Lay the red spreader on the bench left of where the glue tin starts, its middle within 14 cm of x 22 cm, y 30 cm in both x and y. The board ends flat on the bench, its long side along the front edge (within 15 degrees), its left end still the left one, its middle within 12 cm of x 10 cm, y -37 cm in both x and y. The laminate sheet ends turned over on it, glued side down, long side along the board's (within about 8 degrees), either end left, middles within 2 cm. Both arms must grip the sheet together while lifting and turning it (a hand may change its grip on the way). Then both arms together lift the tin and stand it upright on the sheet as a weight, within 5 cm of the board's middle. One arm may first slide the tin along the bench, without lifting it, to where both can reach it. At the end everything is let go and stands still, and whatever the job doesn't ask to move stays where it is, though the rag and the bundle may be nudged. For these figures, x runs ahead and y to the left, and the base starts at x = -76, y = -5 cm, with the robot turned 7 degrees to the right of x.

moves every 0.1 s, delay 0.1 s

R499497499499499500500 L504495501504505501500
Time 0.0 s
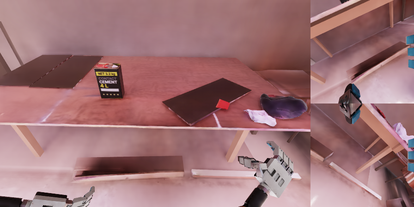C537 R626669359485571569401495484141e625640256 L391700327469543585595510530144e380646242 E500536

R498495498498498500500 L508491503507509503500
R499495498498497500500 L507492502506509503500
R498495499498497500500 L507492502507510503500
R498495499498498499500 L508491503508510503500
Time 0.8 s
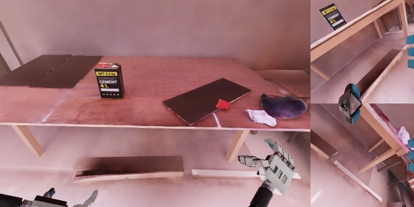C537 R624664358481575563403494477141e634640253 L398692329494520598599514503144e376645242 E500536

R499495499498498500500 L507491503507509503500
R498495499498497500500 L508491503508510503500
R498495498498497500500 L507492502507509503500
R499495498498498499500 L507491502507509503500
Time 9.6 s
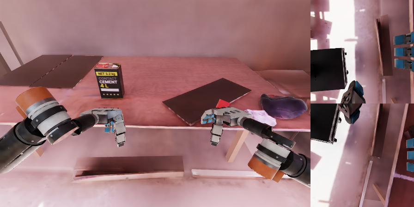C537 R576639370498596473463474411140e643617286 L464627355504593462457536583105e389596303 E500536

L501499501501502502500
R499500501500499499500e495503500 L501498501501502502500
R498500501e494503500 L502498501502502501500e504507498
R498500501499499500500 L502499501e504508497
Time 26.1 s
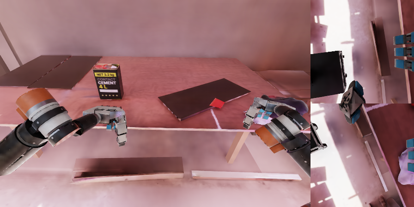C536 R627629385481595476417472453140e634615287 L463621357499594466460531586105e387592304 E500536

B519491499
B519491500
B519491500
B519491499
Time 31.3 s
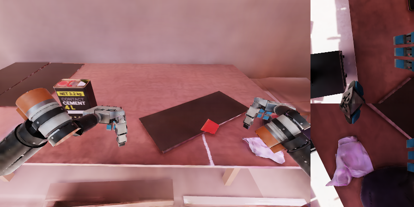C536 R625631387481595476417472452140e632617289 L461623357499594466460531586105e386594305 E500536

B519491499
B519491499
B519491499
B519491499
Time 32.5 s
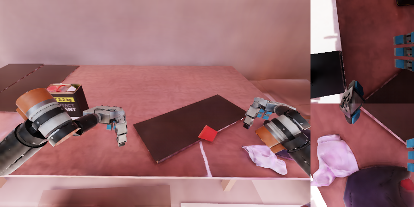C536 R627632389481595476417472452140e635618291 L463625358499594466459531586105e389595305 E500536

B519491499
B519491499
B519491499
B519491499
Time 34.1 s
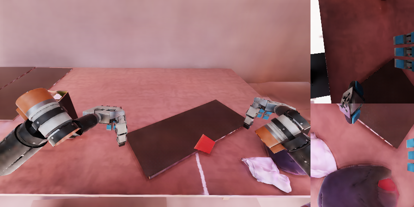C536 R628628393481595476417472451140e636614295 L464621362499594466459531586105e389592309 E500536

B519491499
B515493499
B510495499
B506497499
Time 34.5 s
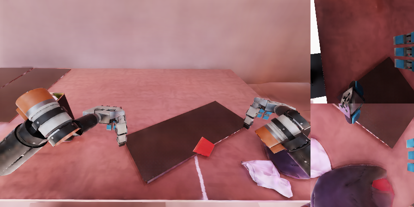C536 R626631388481595476417472451140e634616290 L462623357499594466459531586105e387594303 E500536

hold
hold
E500557
E500557
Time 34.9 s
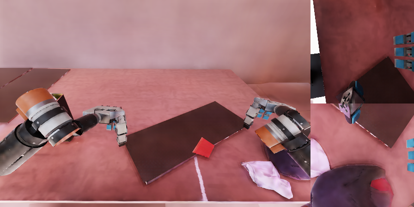C536 R625635388481595476417472452140e631621290 L460627359499594466460531586105e385598306 E500537

E500521
hold
hold
R500506501 L499500501
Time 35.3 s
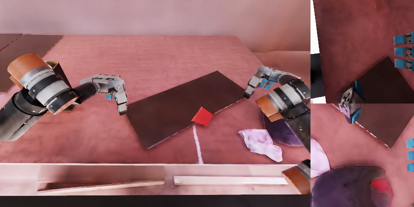C546 R630623387481595476417472452140e637609288 L466615358499594466460531586105e390586305 E500547

R500512502
R500514502 L499501502
R500514502 L499501502
R501510501 L499501502
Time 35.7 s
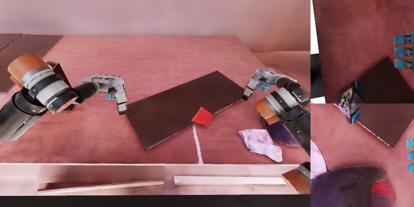C546 R630627387481595476417472452140e636610287 L465615358499594466460531586105e390586305 E500547

R500510499 L498501502
R498513499 L498501502
R498514499 L499501502e501506498
R498514499 L499501502e501506498
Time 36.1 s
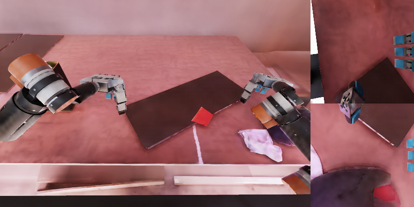C546 R630632387481595476417472452141e636612285 L465616359499594466460531586105e390586305 E500547

R499510499
R496504497 L498501502
R492501496 L497502504
R490501495 L497502505
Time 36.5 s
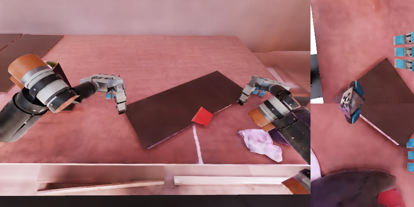C546 R628636387481595476417472453141e635613284 L464616360499594466460531586105e390587305 E500547

R491500495 L497502504
R491500495 L497503504499501500500
R491500495 L497503505
R492500495501501500500 L496502505
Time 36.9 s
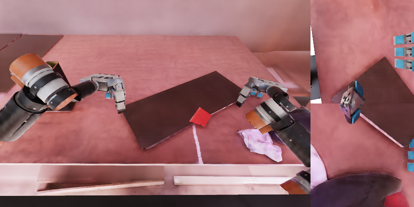C546 R625636384481595476417472453142e634614283 L463617362498594465461532586105e388588305 E500547

R493500495 L497502504
R491501494 L498502503
R489501493500501500500 L498501502
R489500492 L498501502e502505498
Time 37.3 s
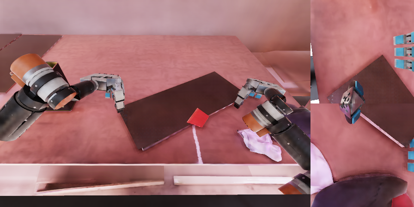C546 R620636381481596477416472454142e631616282 L462618363499594465461532586105e388588304 E500547

R489500492 L498501503e502505498
R488500493500501500500 L499501502
R488500493
R488500492 L499501501
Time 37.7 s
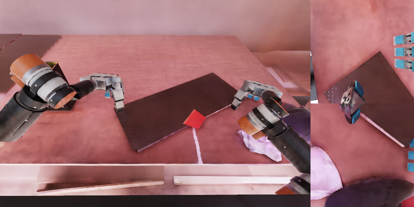C546 R616636378481596478415472455142e629617281 L461618364499594465461532586105e388589304 E500547

R488501492500501500500
R488501492 L499501501
R488500492500501500500 L499501502
R488500493
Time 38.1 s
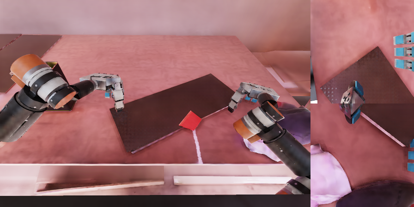C546 R611636375480596478414472456142e626618280 L461618364499594465461532586105e388589304 E500547

R488500493
R493500495500501500500 L499500501
R493500495
R489500493 L499501501
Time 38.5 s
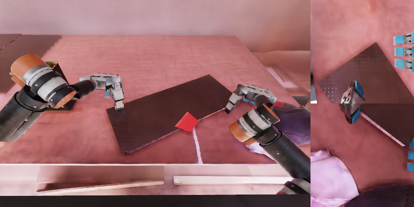C546 R607636372480596478414472457142e623619279 L461618365499594465461532586105e387589304 E500547

R488501493500501500500 L499501502
R488501493e498499502
R488500492e499498502 L499500501
R489499493500501500500 L499501501
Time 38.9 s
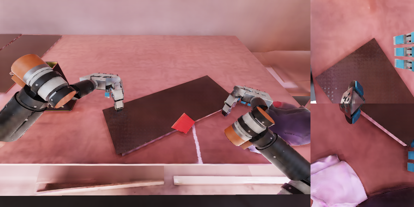C546 R602636369480596478413472459142e621620279 L461619365499594465461532586105e387589304 E500547

R488500493 L499501501
R488501493500501500500 L499500502
R492500495
R492500495 L500500501
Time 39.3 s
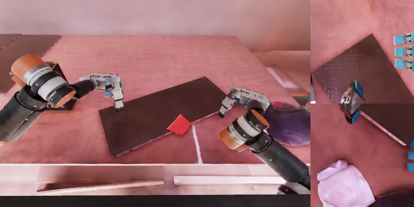C546 R597636366479595479413472460142e618620278 L460619366499594465461532586105e387589304 E500547

R489500494e500497504 L499501501
R488500493500501500500e499496505
R489500493
R488500493500501500500 L500500501
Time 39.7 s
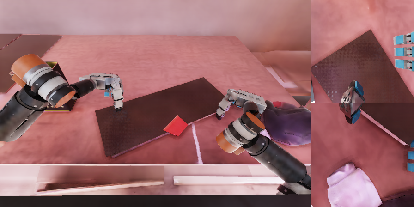C546 R593636363479596479412472461142e617619279 L460619366499594465461532586105e387589304 E500547

R488500493 L499501502
R487500493500501500500
R488500493e497496505
R492500496e503495507
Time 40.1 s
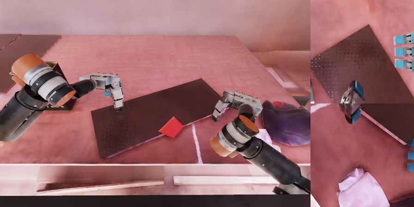C546 R588636360479595479412472463142e613619279 L460619366499594465461532586105e387589304 E500547

R493500497 L499501501
R489500495500501500500 L499501502
R488500493
R488500493500501500500 L499500501
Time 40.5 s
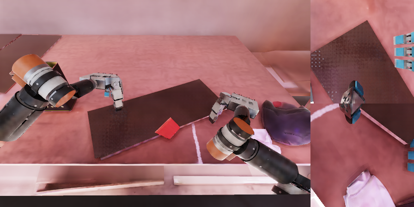C546 R584636358479595479411472464142e612618280 L460620367499594465461532586105e387590304 E500547

R488500493e496495506
R487500493500501500500e498493508 L499501501e503504498
R488499494 L499501502e503504498
R488499494
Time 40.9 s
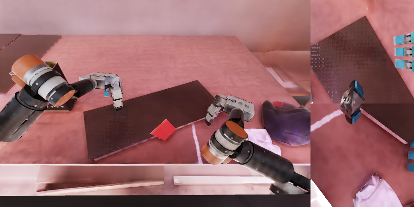C546 R578636354478595480410472465142e609617281 L459620367499594465461532586105e387590303 E500547

R493500496
R492500496500501500500 L500500501
R489500495e495493507 L499501501
R487500494500501500500e496492508
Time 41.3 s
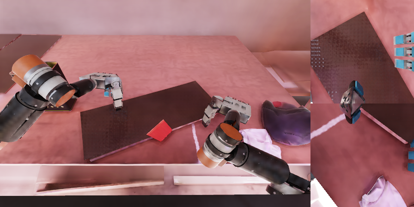C546 R575636352478595480410472466142e606616281 L459620368499594465461532586105e387591303 E500547

R489499494 L499501501
R488500494500501500500 L499501502
R487500494 L499501502
R487500494e493494505
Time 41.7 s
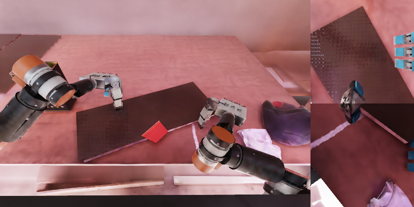C546 R570636350478595480410472468142e603614283 L459620368499594465461532586105e387591303 E500547

R487500494500501500500e494493506 L499500501
R493499497
R499493499 L499501501
R502488501 L499501502
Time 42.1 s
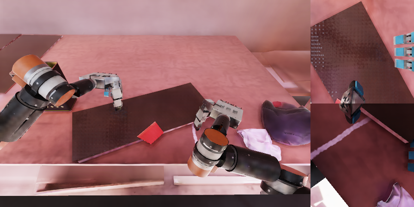C546 R566636348478595480409472469142e600612284 L459620368499594465461532586105e387591303 E500547

R502487502
R502486502 L499501501
R502488501e504491511
R500490504500498500500e506490512 L499501502
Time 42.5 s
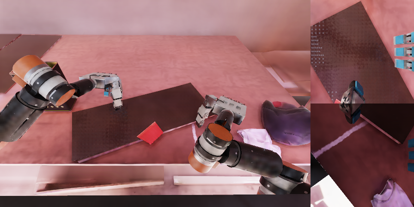C546 R567630348477595480409472469142e600610287 L458621369499594465461532586105e386591303 E500547

R500489507501497500500 L499501502
R497493509501496500500 L499501501
R494498511500494500500 L499501502
R493499512500494500500 L499501502
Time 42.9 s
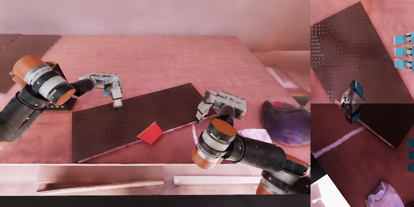C546 R565627351479595479411472463142e602607290 L458621369499594465461532586105e386591303 E500547

R494499512500494500500 L498501502
R494498511500494500500 L498501502
R495499509500495500500e506492508
R495500510500495500500e507492508 L499500501
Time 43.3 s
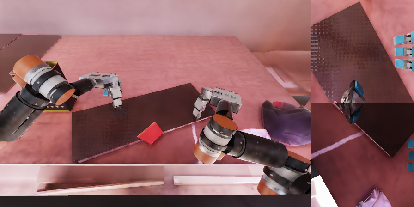C546 R562627356480595477415472455142e604605292 L458621370499594465461532586105e386591303 E500547

R495499512500494499500 L499501502
R494499512500494500500 L499501502
R494499512500495500500 L499501502499500500500
R494500511500495500500 L499501502
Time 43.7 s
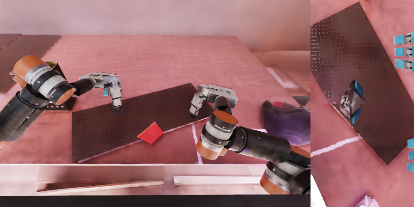C546 R560627361483595475420472448142e607602295 L457622371499594465461532586105e386591303 E500547

R494500510500494500500
R494500511500494500500 L499500501
R494499512500494500500 L499500502
R494499511500494500500 L499501502
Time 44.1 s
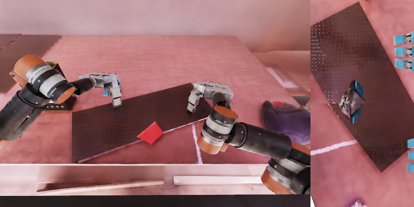C546 R556627366485595474425472440142e608601296 L457622371499593464461533586105e386591303 E500547

R494500512500494500500 L498501502
R494500512500494500500 L498501502
R494499510501495500500 Le502504498
R494499511501495500500 L499501501
